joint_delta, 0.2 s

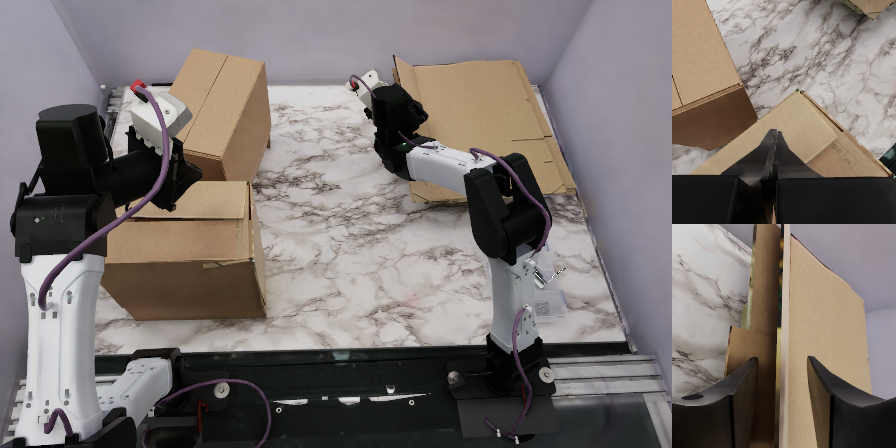R joints 25 120 83 17 38 -38, 552 -177 144, 92 -25 -29, 6 -66 75, 40. L joints 1 57 79 -53 38 19, 246 219 346, 69 -59 -42, -65 -76 0, 0. Camera -193 53 933, 50 -6 -86, -5 -100 4

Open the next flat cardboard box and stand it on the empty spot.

R500500500500500500460
